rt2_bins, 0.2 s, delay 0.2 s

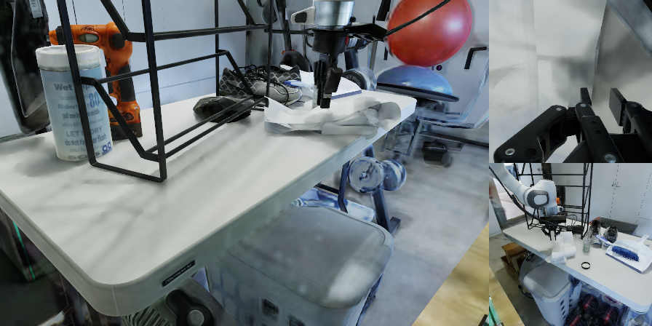R 523 -12 85, 0 0 -100, -81 59 0, 27. Camera 64 648 280, 68 -60 -42, -66 -75 1

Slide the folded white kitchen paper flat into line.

0 128 128 128 128 128 128 178
